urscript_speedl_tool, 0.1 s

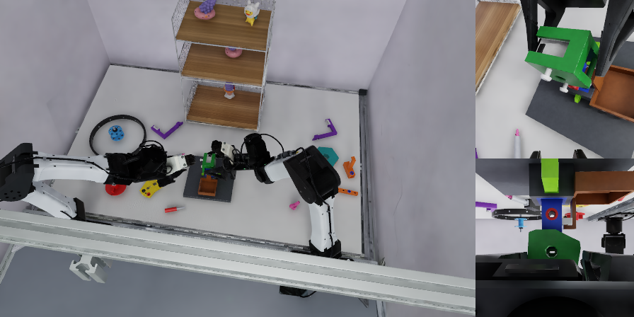R -89 1087 673, -96 26 11, -12 -1 -99, 69. L -177 1056 641, 59 64 50, 28 42 -86, 21. Camera 1202, 1 84 54, 100 -1 0

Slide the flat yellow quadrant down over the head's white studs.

speedl(in_tool([-0.017, -0.039, -0.123, 0.27, 0.07, 0.29]), a=5) # right
rq_move(74) # right
speedl(in_tool([-0.048, -0.011, 0.020, -0.17, -0.46, -0.14]), a=5) # left
rq_move(95) # left
